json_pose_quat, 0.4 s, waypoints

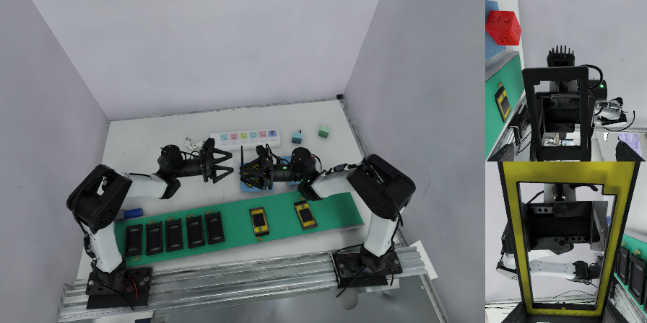R 268 -21 205, 5 100 -2, -5 -2 -100, 57. L 310 30 207, 6 -100 -1, 4 -1 100, 82. Camera -180 -6 967, 55 -1 -84, -6 -100 -3
{"right": {"position": [0.268, -0.021, 0.205], "rotation": [0.700, -0.713, 0.037, 0.000], "gripper": 0.057}, "left": {"position": [0.310, 0.030, 0.207], "rotation": [0.703, 0.711, 0.036, 0.005], "gripper": 0.082}}

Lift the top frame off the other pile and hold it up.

{"right": {"position": [0.266, -0.018, 0.213], "rotation": [0.713, -0.700, 0.021, -0.011], "gripper": 0.041}, "left": {"position": [0.310, 0.028, 0.215], "rotation": [0.711, 0.702, 0.023, 0.018], "gripper": 0.083}}
